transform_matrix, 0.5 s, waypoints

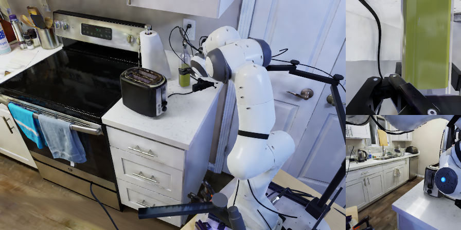R 700 -350 120, 91 -21 -36, 23 97 -1, 65. Camera -222 630 863, 56 -54 -63, -69 -73 1
matrix: -0.349 0.226 0.910 0.700 0.075 0.974 -0.213 -0.350 -0.934 -0.006 -0.357 0.120; gripper: 0.065

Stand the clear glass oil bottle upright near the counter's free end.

matrix: -0.309 0.208 0.928 0.696 0.065 0.978 -0.198 -0.345 -0.949 -0.001 -0.316 0.148; gripper: 0.024
